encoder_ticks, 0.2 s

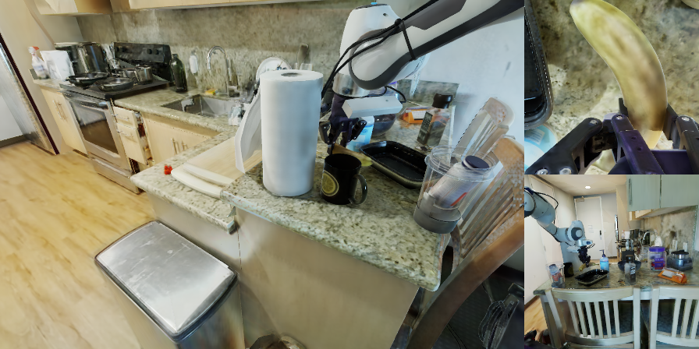R joints 7 19 -5 -104 0 129 23, 665 31 59, 10 -2 -99, 36 93 2, 33. Camera 266 594 381, 69 -51 -52, -60 -80 -2
2132,2262,1994,869,2049,3516,2308,33

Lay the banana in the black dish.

2139,2216,1996,826,2036,3508,2297,33
